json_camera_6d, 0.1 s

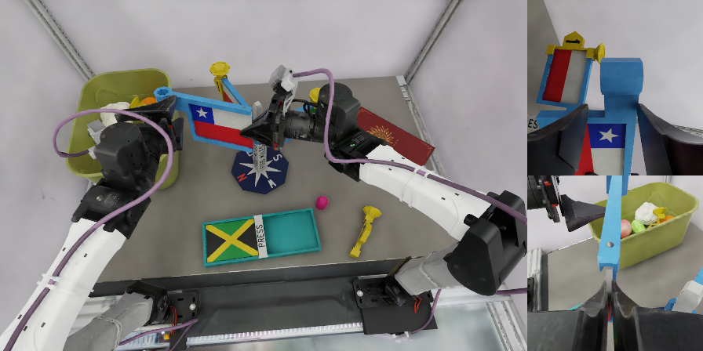R -39 -99 606, -97 -18 15, 23 -77 60, 4. L -195 -137 597, -6 -77 63, -1 -63 -78, 56. Camera 816, -1 -45 -89
{"right": {"position": [-0.039, -0.099, 0.606], "rotation": [-0.011, -0.618, -0.786, 0.233, -0.766, 0.599], "gripper": 0.004}, "left": {"position": [-0.195, -0.137, 0.597], "rotation": [-0.998, 0.052, -0.035, -0.005, -0.631, -0.776], "gripper": 0.056}}

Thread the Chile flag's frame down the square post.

{"right": {"position": [-0.041, -0.093, 0.607], "rotation": [-0.022, -0.627, -0.779, 0.211, -0.765, 0.609], "gripper": 0.000}, "left": {"position": [-0.195, -0.137, 0.596], "rotation": [-0.998, 0.057, -0.035, -0.009, -0.628, -0.778], "gripper": 0.056}}
